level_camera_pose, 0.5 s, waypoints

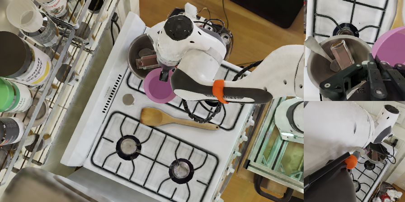R 54 1163 172, -5 99 -15, -22 -16 -96, 3. Camera 1360, 1 100 6, 100 -1 0
R513791293495599485478484404003

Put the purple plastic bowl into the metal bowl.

R506796314494598483478482404000
